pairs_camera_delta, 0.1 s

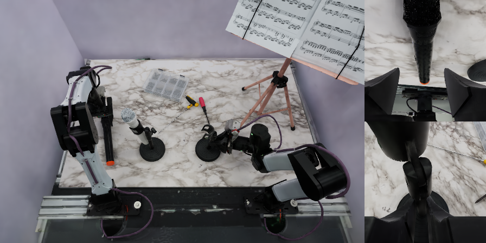R 119 81 954, -94 -19 28, 30 -83 47, 16. L -340 11 1003, 1 55 84, 97 -20 11, 68. Camera 963, 0 -50 -87

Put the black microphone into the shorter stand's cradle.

R: position x=+2 y=+3 z=+5 rotation rx=-1.0 ry=+1.1 rz=+0.0 grip=-16 | L: position x=-1 y=+6 z=+24 rotation rx=+1.5 ry=+0.0 rz=+0.0 grip=-1
